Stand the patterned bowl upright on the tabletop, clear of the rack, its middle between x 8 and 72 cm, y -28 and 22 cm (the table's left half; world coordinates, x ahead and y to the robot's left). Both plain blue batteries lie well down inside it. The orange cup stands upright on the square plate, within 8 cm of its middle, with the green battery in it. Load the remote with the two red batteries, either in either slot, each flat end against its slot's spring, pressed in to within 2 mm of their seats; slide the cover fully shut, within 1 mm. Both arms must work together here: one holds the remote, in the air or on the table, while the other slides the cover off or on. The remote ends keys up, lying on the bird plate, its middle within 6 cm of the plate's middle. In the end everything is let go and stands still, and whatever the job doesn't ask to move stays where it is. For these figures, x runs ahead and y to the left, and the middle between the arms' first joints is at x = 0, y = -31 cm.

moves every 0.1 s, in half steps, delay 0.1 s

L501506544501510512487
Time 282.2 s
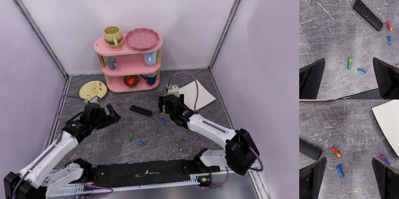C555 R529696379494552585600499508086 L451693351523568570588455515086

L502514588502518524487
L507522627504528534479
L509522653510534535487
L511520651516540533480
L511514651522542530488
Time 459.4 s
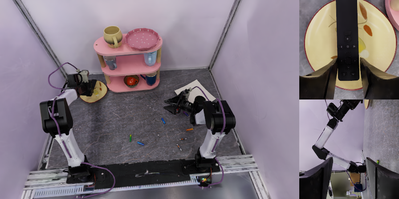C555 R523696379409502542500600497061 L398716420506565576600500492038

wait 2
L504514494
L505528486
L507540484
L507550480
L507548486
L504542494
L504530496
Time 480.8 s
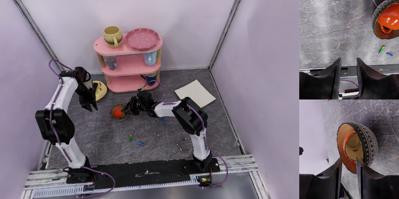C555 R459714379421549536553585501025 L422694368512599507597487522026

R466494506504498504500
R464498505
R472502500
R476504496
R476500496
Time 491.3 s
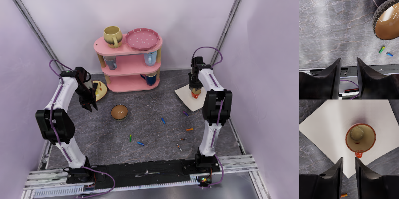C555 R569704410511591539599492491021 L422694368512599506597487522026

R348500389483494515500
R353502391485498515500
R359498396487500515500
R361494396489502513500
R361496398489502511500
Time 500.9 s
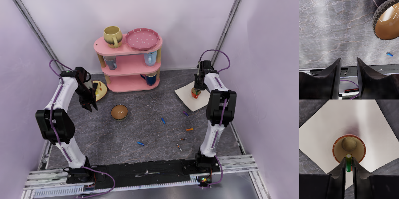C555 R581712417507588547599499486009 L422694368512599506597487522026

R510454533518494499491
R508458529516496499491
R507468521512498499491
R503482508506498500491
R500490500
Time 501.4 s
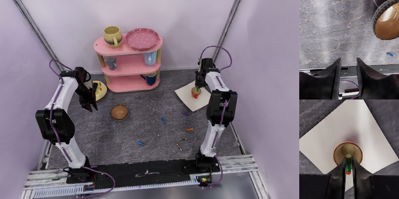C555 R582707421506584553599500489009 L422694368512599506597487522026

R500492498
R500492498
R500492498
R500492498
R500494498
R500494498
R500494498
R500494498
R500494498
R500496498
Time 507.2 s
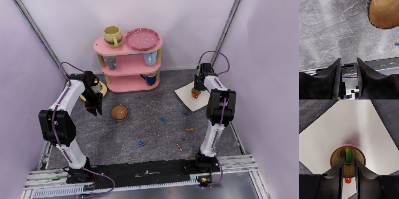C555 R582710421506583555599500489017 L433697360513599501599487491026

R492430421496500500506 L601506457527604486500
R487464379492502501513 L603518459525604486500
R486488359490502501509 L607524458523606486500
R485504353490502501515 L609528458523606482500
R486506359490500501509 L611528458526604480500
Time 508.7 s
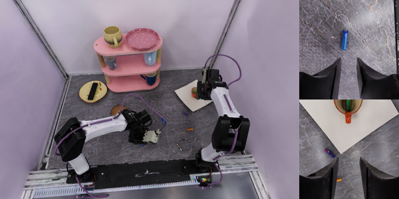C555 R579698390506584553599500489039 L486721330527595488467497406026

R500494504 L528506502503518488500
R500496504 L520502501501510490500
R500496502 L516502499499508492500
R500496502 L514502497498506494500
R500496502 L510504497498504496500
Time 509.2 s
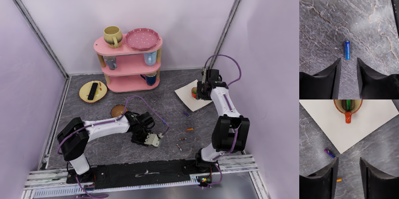C555 R579698390506584553599500489039 L489721330530594488461500408026

R500496502 L506504496
R500496504 L502504498
R500496502
R500496502
R500496502
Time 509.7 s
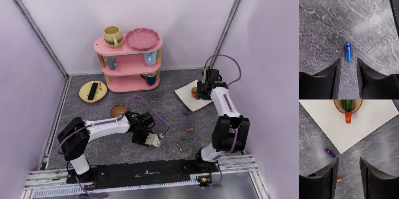C555 R579697390506584554599500489039 L489722330531594487460500408026

R500496502
R500496502
R500496502
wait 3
L496514504
L496524506
L496526506
L499524508
L503518510502498496500
L505516512
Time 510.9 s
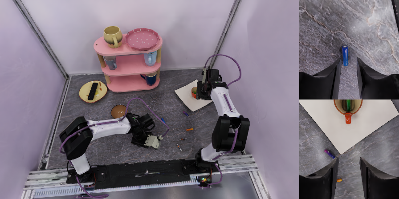C555 R579697390506584554599500489039 L488726329530594485460498408026

L503512510
L505512510
L505512510
L503516508
L501514508
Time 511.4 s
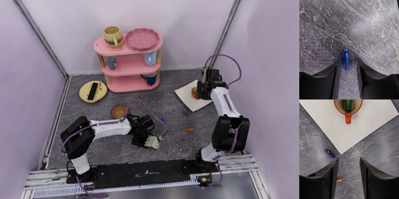C555 R579697390506584554599500489039 L489729330530594486460499408026

L501508508
L501506508
L501506508
L501506508
L501506508
L501506508
L501506508
L501506508
L501506508500500498474
L501506508500500498474
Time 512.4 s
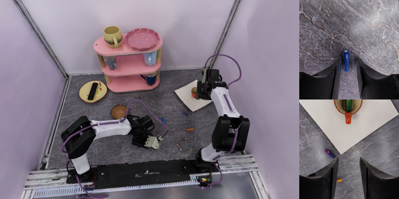C555 R579697390506584554599500489039 L489729330531594486460500408017

L500506506500500498483
L500506506500500500492
L500506506502500500492
L500506504502500500492
L500478504
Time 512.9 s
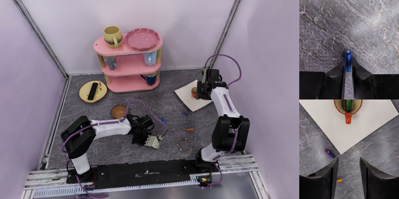C555 R579697390506584554599500489039 L489729330532594486461499408009

L500448504
L500420506
L499392508
L486368533504478500492
L464358552504456504492
L438364576501430512492
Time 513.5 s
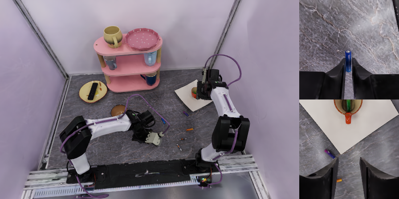C555 R579697390506584554599500489039 L489717334532594487466498406009

L420380586499412518492
L409402590495402520492
L406420585492398522492
L408444586492396522492
L412464584490396521492
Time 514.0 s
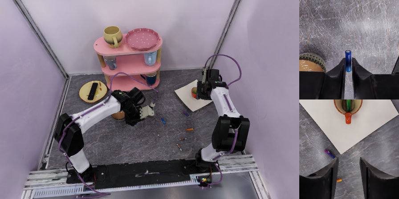C555 R579697390506584554599500489039 L475701353529596503521496402009

L412484584493394520492
L413492588495394518492
L417506590499394516492
L423514593501396514492
L436520582503408512492
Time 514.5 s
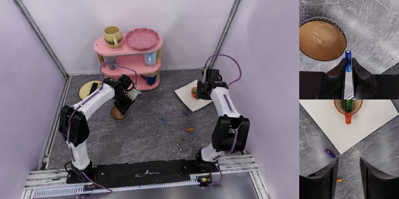C555 R579697390506584554599500489039 L460704370515598510574495433009

L448522576507420511492
L472504554510446507492
L489488537512466505492
L500474524514482503492
L503468520514490503492
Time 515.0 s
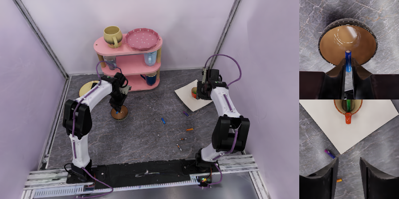C555 R579697390506584554599500489039 L453711377507599511592498460009

L501470518512492503492
L501470516512494503492
L501472512510496503492
L500480504506498502492
L498486500
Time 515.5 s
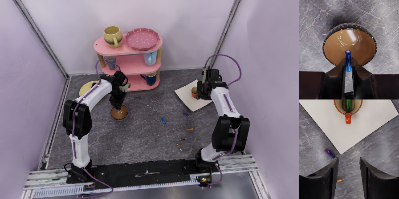C555 R579697390506584554599500489039 L453708380506599516593500463009

L498490496
L500490494
L500490494
L502490496
L502492496
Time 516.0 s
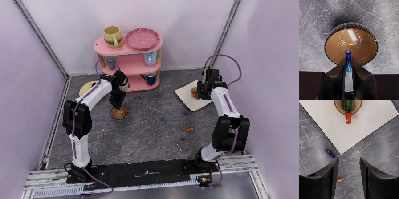C555 R579697390506584554599500489039 L453708379505599516593501464009

L502494498
hold
hold
hold
L500504500
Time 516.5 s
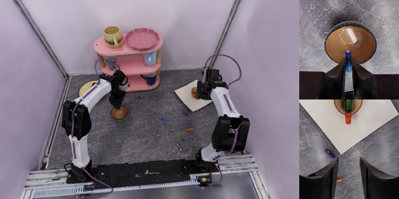C555 R579697390506584554599500489039 L453707379505598517593501463009

L500504500
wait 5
L502524498
L504544498
L504562496
L506568498
L506566504
L507566511
L505570510
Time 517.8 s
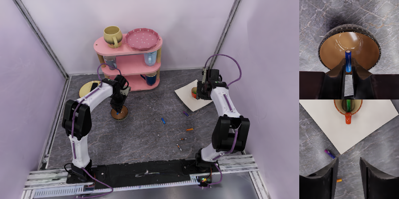C555 R579697390506584554599500489039 L453716378505599516593501463009

L505574508
L506562506
L504550504
L504538504
L502532500
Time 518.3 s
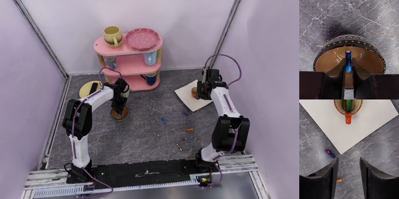C555 R579697390506584554599500489039 L454721379506598519593501463009

L500532496494500502514
L500532494494500502509
L498530494494500502507
L498520494
L500508498
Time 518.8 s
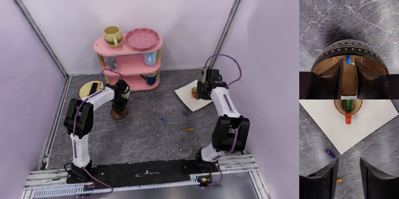C555 R579697390506584554599500489039 L454725378505599516593501463017

hold
hold
hold
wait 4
R455506485494488502500 L500466498
R408510467488476503500 L500436498
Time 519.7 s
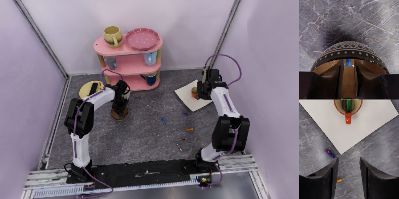C555 R578697390506584554599500489039 L454726379505598516593501463017

R371524451482466503495 L500404498
R358536436476464502495 L502380502
R369556428474468500493 L488372493504496498500
R379576423470470498500 L472374478502492500500
R387596422468472494495 L433398455500480500507
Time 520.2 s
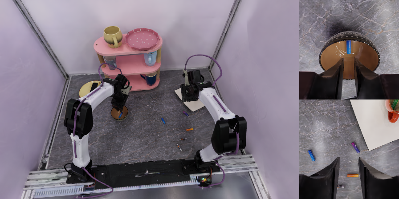C555 R549699384489587549598502517032 L454712379505599516593501463017

R393608426469474490500 L402422441500470500507
R403618433469478486495 L373444433500460500511
R408622441473480484500 L363460428498458500506
R429610453481484487500 L371466432500458500510
R444596464485488489500 L377470433502460500506
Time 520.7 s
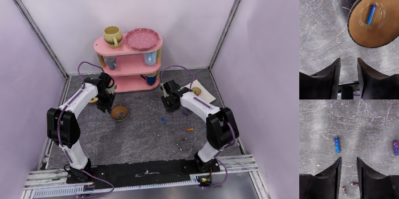C555 R526714373484593532592502538027 L434702368502599517599501483030

R476570476491496491500 L379472433502460500510
R497548486495502492500 L379472433502462500506
R513536489495506492500 L417476452500474500500
R519532489495506492500 L456484471500488502500
R519532485493504491500 L489490485
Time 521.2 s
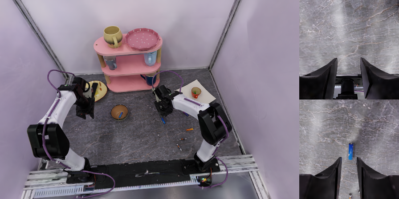C555 R520719372483594531591503541027 L414699359498598518600501508040

R519532485493504491500 L499494488
R519530485493504491500 L499494488
R515524489494502494500 L497494490
R508512495 L499494490
L498494494
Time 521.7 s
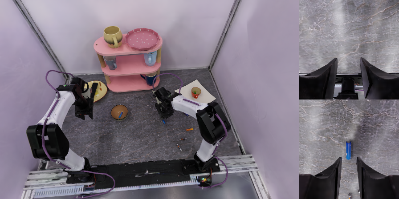C555 R523723369488595528592500540027 L414699358498599517600501507040

L498494496
hold
hold
hold
hold
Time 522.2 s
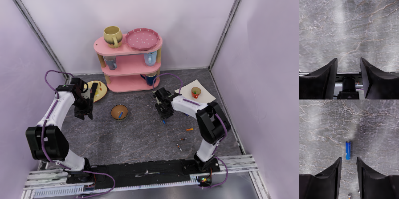C555 R523723370487595528592500540027 L414698357498598517600501506040

R498512500500502500500
R496522500500504500500
R496526500
R496528500
R494526500
R494522500500504500500
R494518500
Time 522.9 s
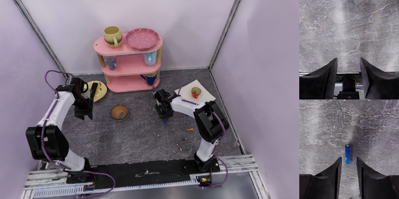C555 R523728370488595528593500538027 L414698357498598517600501506040

R494518498
R496518498
R496522496
R496520496
R494514498
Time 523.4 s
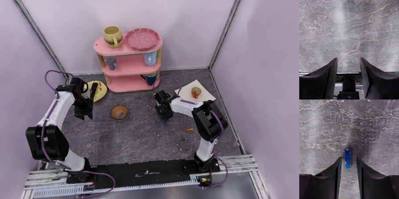C555 R523730370489595528593500537027 L414698357498598517600501506040

R494508498
R494504498
R494504498
R496504498
R496504498
R498504496
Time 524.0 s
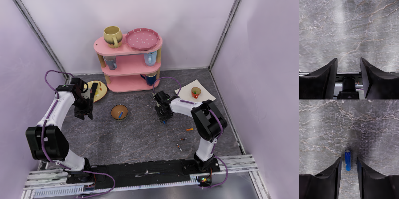C555 R522731370489595529593500537027 L414698357498598517600501506040

R498504496
R498504496
R498504496
R498504496
R498504496
R498504496498498500473
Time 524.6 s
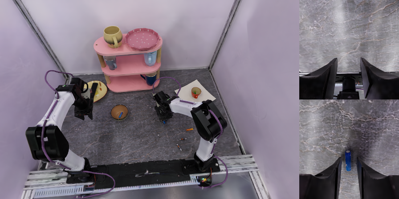C555 R522731370489595529593499537027 L414698357498598517600501506040

R498504496498498500473
R498504496498498500483
R498504494498498502491
R498504494498498502491
R498504494498498502491
R498470494
R498440494
R494408496
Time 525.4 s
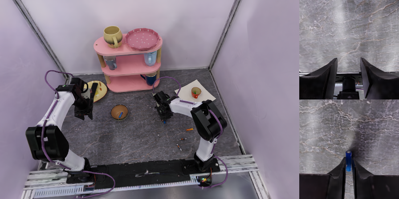C555 R523731370490595529593498536009 L414698357498598517600501506040

R490378497
R441364512508486507491
R401366515511476509491
R365390514511466509491
R355416512508462507491
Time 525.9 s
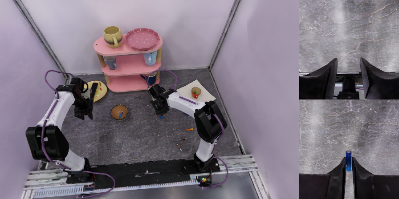C555 R509712373483593532589500546009 L414698357498598517600501506040

R359446512504462502491
R361454514504462502491
R356456518508460505491
R352456519510458507491
R352466519511456509491
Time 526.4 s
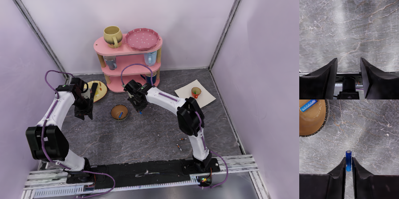C555 R477709376473592530576501565009 L414698357498598517600501506040

R352474517512456507491
R379484513510460505491
R401486511508466505491
R456482501504476500491
R492472499502486500491
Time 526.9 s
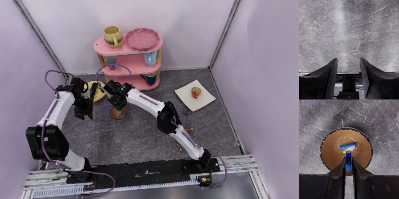C555 R450712380462588528561501579009 L414698357498598517600501506040

R516464497500492498491
R512456501502494502491
R510454505504494504491
R506456506506494504491
R506460506504496504491
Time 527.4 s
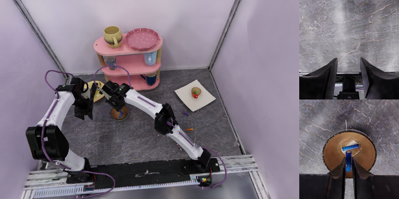C555 R451713379464590525558500581009 L414698357498598517600501506040

R503460508504498504491
R501466508504500506491
R504488504
R506514498
R504506502
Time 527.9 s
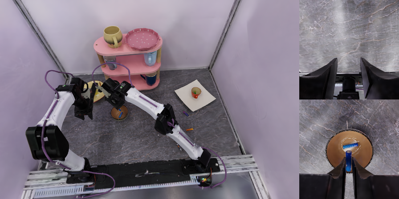C555 R451709378463590525557500582009 L414698357498598517600501506040

R498490506
R495488508
R496488506
R496486504
R496488504
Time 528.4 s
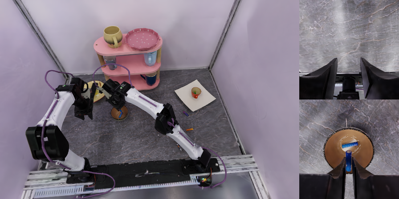C555 R451709379463589526557500582009 L414698357498598517600501506040

R498490502
hold
hold
R500504498
R500506498
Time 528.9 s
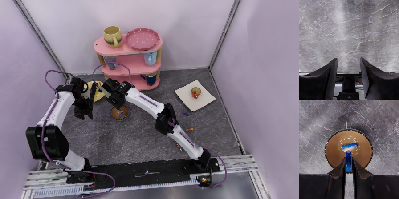C555 R451707379461588527557500582009 L414698357498598517600501506040

R500506498
R500504498
R500504500
R502524496
R502542496
R502554496
R492544503
R483536509507500509491
R483532509507500509491
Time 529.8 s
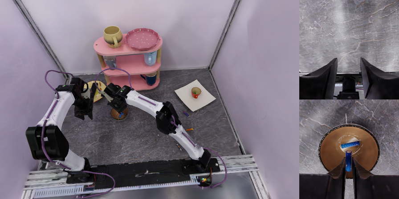C555 R453719377465591524557500582009 L414698357498598517600501506040

R485532509506500506491
R485532511506500506491
R487522509506500506491
R494516506
R494502504
